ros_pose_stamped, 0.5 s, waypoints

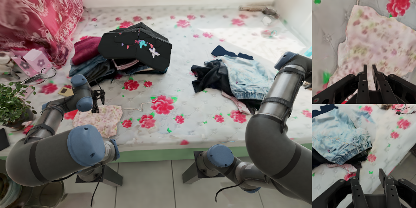R 297 -811 401, 31 -30 -90, -70 -72 0, 43. L 353 361 108, 0 0 -100, -97 -24 0, 14. Camera -186 -26 992, 55 -2 -84, -4 -100 0
right_pose: {position: {x: 0.2971, y: -0.8111, z: 0.4014}, orientation: {x: 0.904, y: -0.368, z: 0.203, w: 0.081}}
right_gripper: {position: 0.0434}
left_pose: {position: {x: 0.3528, y: 0.3607, z: 0.1083}, orientation: {x: -0.789, y: 0.615, z: 0.000, w: 0.001}}
left_gripper: {position: 0.0135}

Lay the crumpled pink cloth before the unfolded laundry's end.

right_pose: {position: {x: 0.2970, y: -0.8112, z: 0.4014}, orientation: {x: 0.904, y: -0.369, z: 0.203, w: 0.081}}
right_gripper: {position: 0.0433}
left_pose: {position: {x: 0.3547, y: 0.3675, z: 0.0792}, orientation: {x: -0.789, y: 0.615, z: 0.000, w: 0.001}}
left_gripper: {position: 0.0392}
